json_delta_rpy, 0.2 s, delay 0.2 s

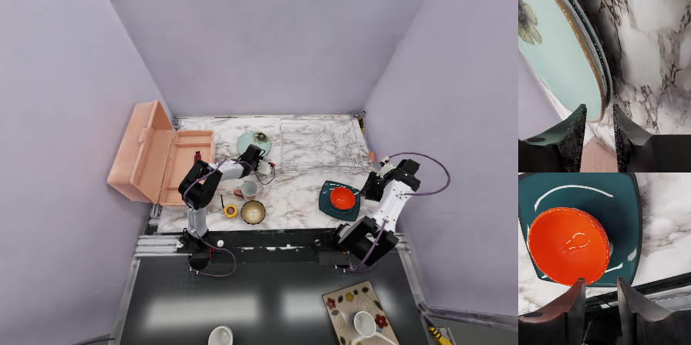R 174 -405 146, 42 2 -91, -38 -90 -20, 28. L 433 96 42, 67 -19 -72, -68 21 -70, 26. Camera -167 41 950, 49 0 -87, -1 -100 0

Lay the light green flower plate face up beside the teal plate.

{"right": {"grip": 0.32}, "left": {"grip": 0.28}}
